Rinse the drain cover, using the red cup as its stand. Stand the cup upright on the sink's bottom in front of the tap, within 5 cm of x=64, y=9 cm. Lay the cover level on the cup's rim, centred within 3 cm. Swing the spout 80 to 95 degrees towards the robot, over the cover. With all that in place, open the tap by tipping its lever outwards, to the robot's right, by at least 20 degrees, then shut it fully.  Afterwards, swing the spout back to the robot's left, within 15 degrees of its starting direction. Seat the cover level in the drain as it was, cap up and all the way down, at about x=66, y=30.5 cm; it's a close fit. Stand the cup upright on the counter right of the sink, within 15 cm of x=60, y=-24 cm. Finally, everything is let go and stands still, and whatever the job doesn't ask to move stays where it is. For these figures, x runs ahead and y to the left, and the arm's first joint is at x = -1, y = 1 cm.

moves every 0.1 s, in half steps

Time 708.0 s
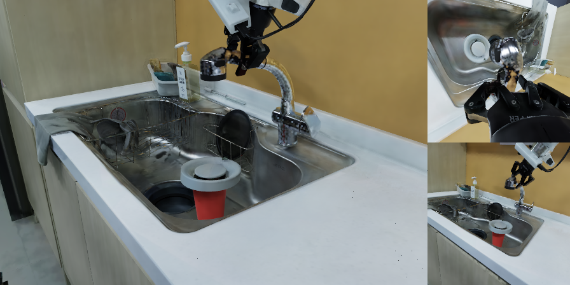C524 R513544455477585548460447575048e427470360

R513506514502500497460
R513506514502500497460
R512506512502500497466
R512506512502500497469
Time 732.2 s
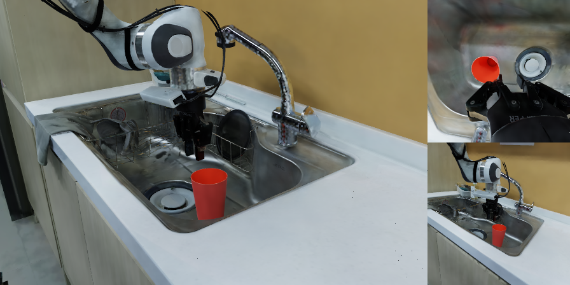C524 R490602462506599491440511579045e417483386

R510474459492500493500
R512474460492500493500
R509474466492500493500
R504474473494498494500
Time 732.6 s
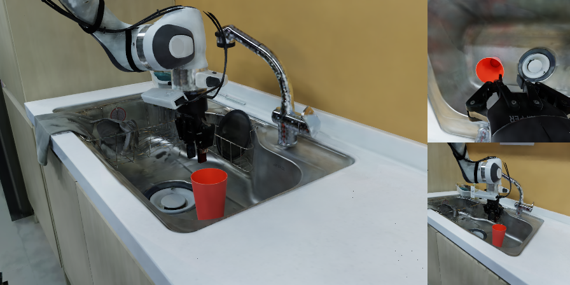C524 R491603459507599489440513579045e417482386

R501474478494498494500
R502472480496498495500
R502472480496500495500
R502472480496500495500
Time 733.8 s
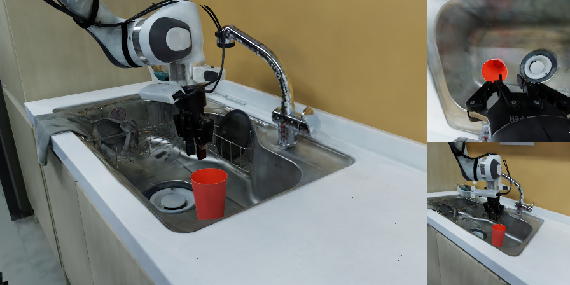C524 R491599456509599487440516579045e416479384

R502502504
R502502504
R502502504
R502502504
R502502504
R502502504
R502502504
R502502504
R502502504
R502502504
R502502504
R502502504
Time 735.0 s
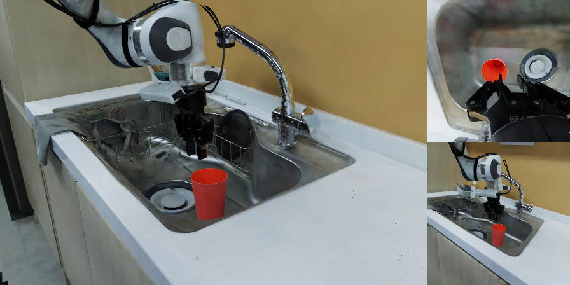C524 R492599456509599487440516579045e416480384

hold
hold
R502522497
R504542493
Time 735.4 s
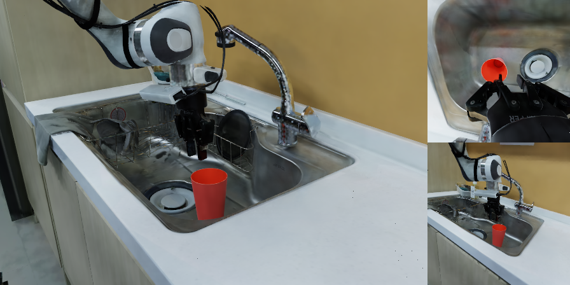C524 R492600456509599487440516579045e416480385

R504542493
R507546495
R511544497
R513538501
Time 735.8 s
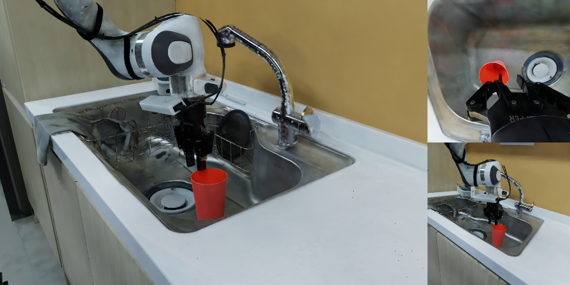C524 R491607455509598485440517578045e417483386

R513534501505500499500
R512526503505500499500
R511522504505500499500
R511520504508500498500
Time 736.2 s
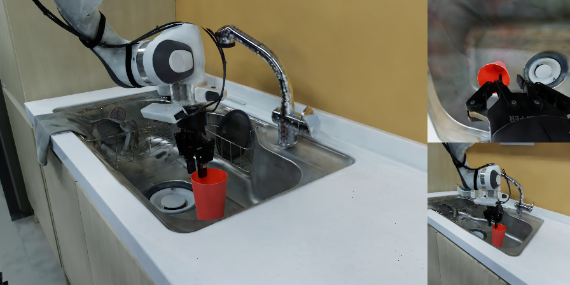C524 R492611454509598484440518578045e418485388

R511520504508500498500
R510520503507500500500
R508520502507500500500
R507514504507500500460
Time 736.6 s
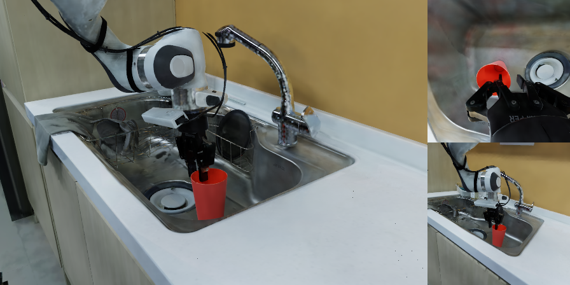C524 R492613454509598484440518578044e418486388

R507510504507500500460
R506506506507500500460
R506502506507500500467
R506502506507500500477
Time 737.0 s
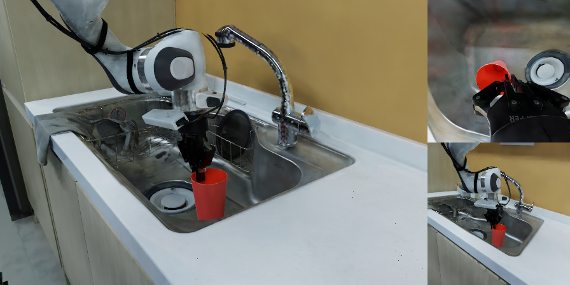C524 R493614454510598485440518578009e419486388

R502502504506500501486
R499504502504500500495
R496504500
R493502500
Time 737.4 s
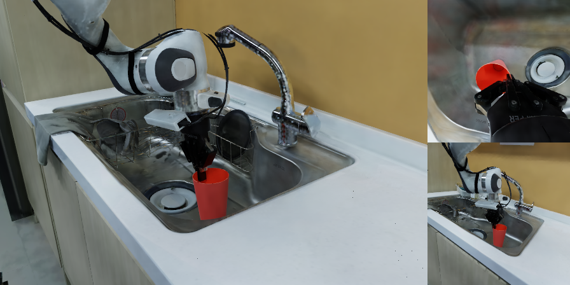C524 R494614455510599487441517579004e419486388

R492502498
R492502498
R490502497
R492502498
R492502498
R492502498
R492502498
R492502498
R492502498
R492502498
R492502498
R492502498
R492478498
R492454498
R492414493
R495376488
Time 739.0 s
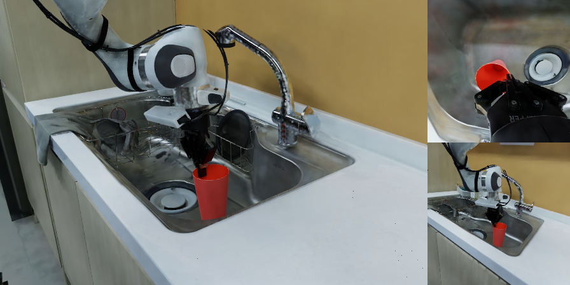C524 R494610456511599489441516579004e418484387

R497344473
R501328459495498504496
R505322445494498503496
R507326437494498503496
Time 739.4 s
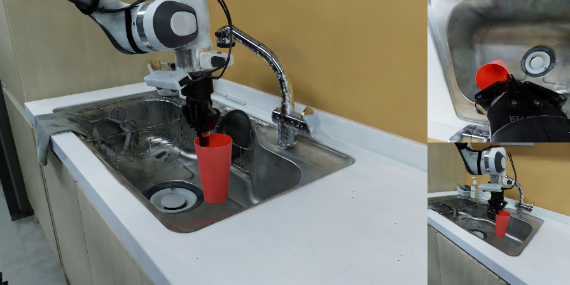C524 R496588454510599490441514580004e415475380

R512334428495498501496
R518342422493498500496
R528358405493498500496
R539370390493498500496
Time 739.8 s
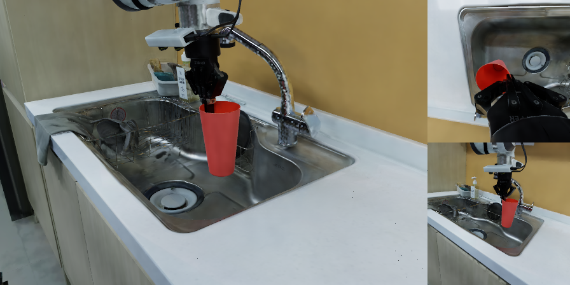C524 R500566446509599491441513580004e412467371

R543402386493498500496
R542428385493498500496
R539448390492498502496
R522466418492496502496
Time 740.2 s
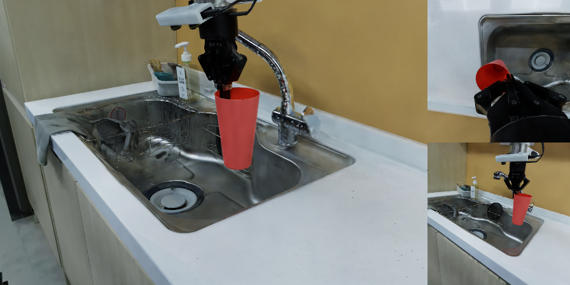C524 R508556432509599491441512580004e412463363

R524474419493496500496
R526478416495496501496
R535480405
R528480421
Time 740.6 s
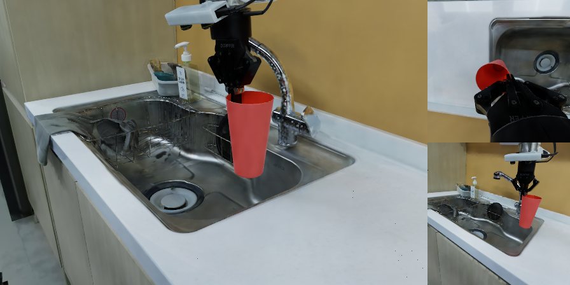C524 R512556424508599491441512579004e413462361

R530480420
R532480421497498501496
R539482414
R530482429
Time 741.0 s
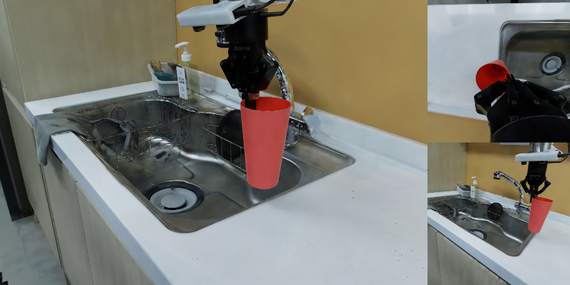C524 R518555413507599490440512579004e414462358

R531484428500498500496
R533484427
R539484418503498499496
R528482436
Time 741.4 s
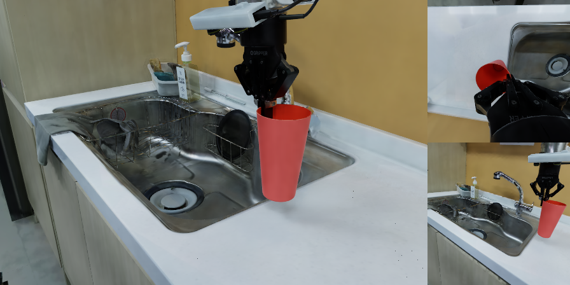C524 R525556401507599490440512579004e415462355

R530486432
R531488435503498502496
R526490443
R526504448
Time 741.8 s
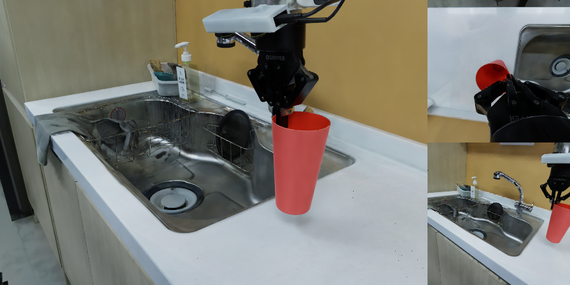C524 R529556391506599491440510580004e417462353

R524514459
R518516473
R515522483
R512524488
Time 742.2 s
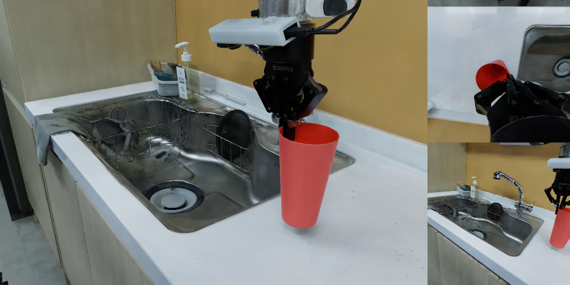C524 R531559388506600492440510580004e418462353

R511524490
R510516492
R510512492
R508510493
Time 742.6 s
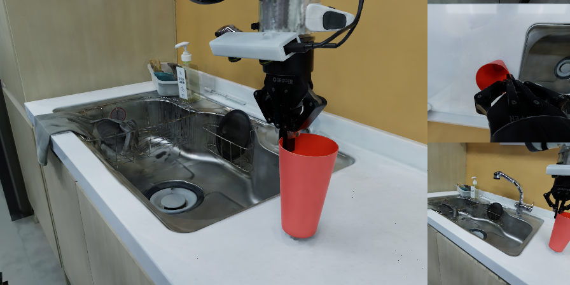C524 R531563387505600492440510580004e419463354

R508510493
R508510493
R508510493
R508510493
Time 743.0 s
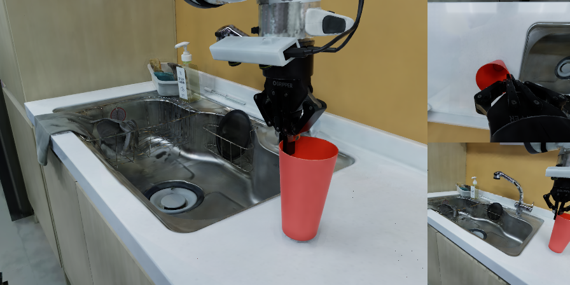C524 R531564387506600492440510580004e419463354

R508510493
R507510492
R507510492
R507510492
R506510494
R506510494
R506510494
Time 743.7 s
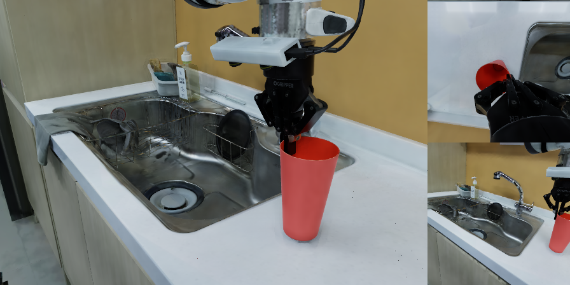C524 R532564387506600492440510579004e419463354

R506510494
R505510496
R502506497498500499536
R500500500497500501536
R499484502497500501535
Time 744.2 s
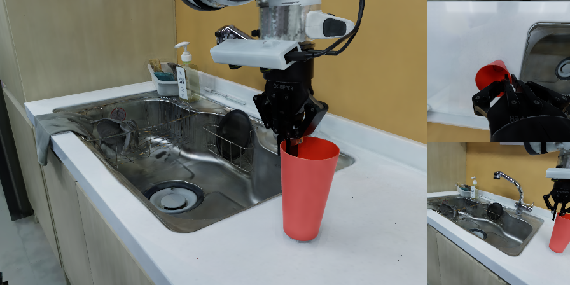C524 R531566387506600492440510579019e420463354

R500458504498500499525
R498426508498500499516
R493400508498500499507
R484382504
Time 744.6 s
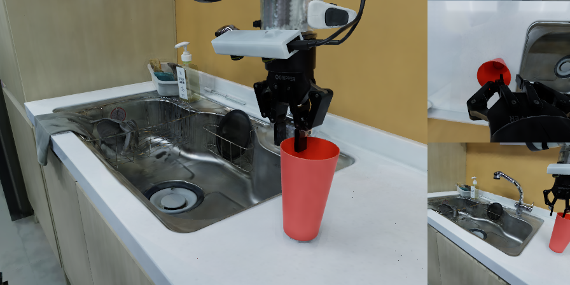C524 R532560388507600493440510579040e419463353

R475374499
R472384493
R470398487495502501500
R476426486494502503500
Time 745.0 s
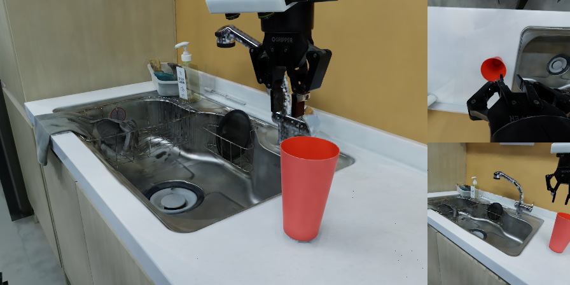C524 R530547389507600495439508579040e415460350

R481450484492502502500
R487466486492502502500
R489474487490502501500
R490474489490502501500
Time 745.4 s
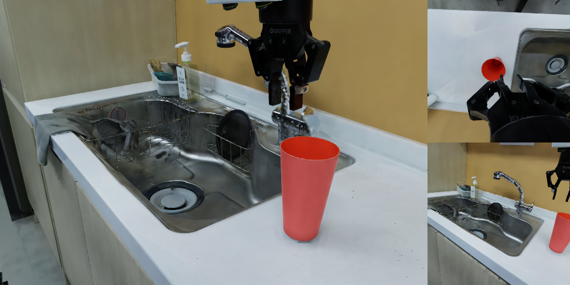C524 R529545389507600495439508579040e414459349

R490474489490502501500
R492476493493504500500
R494480494
R496488495
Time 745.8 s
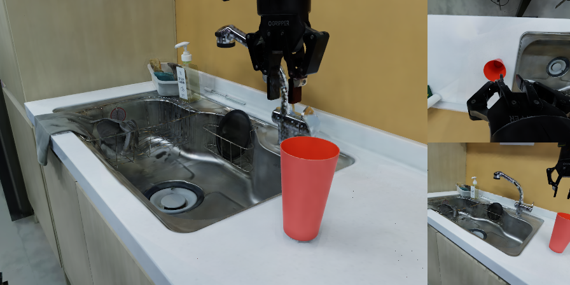C524 R528542388506599491439511579040e414459350

R498496496
hold
hold
R499504502
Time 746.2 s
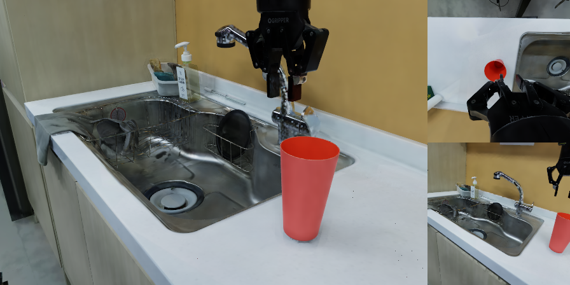C524 R528542387506599491440511579040e413459349

R499504502
R499504502
R499504502
hold
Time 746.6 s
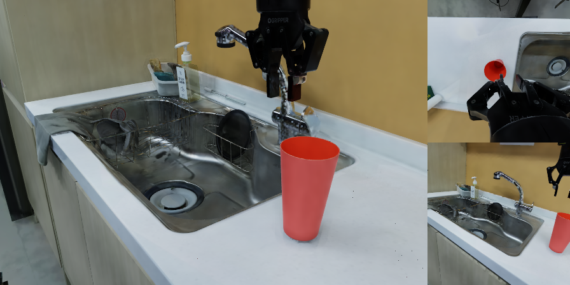C524 R528542388506599491440511579040e413459349

hold
hold
hold
hold
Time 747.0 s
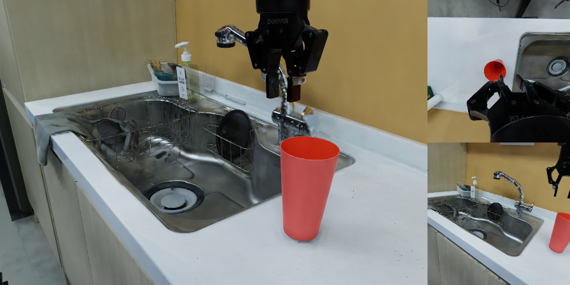C524 R528542387506599491440511579040e413459349

hold
hold
hold
hold
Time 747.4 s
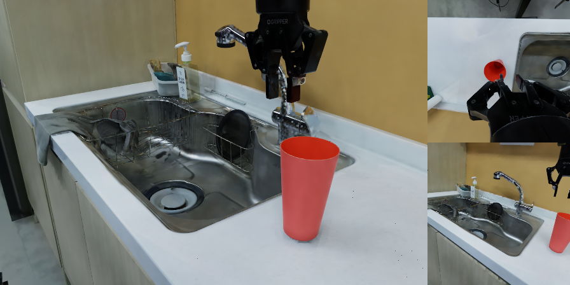C524 R528542387506599491440511579040e413459349

done
